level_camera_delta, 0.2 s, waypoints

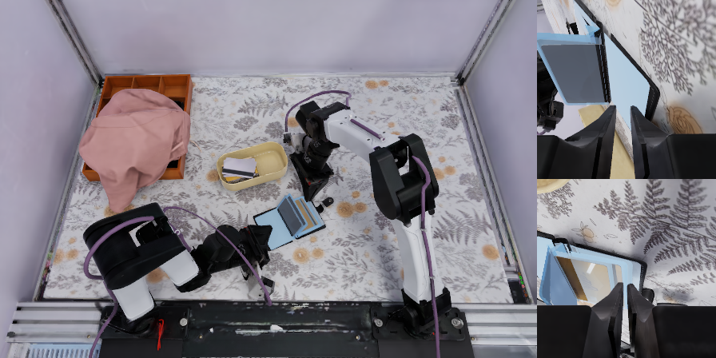R 85 935 488, -29 94 -17, 85 33 41, 5. L -18 946 387, 78 49 38, -44 87 -22, 14. Camera 964, -1 87 50, 100 2 0

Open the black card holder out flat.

R498488502500500501501 L499502499498499502501
